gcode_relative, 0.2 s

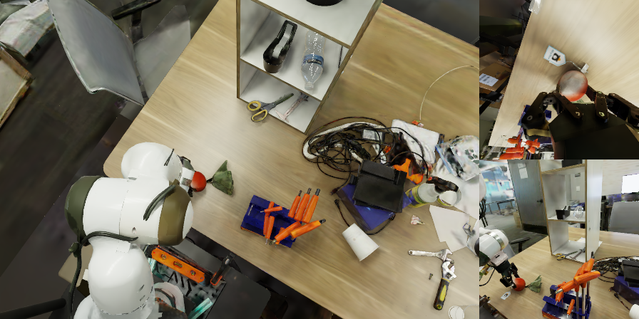R 384 161 46, 21 -27 -94, 79 62 0, 60. Camera 251 -115 1345, 22 13 -97, 54 -84 1

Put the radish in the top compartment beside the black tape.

G91 G1 X-0.9 Y-0.5 Z9.8 A0.0 B0.0 C0.0 S20.2
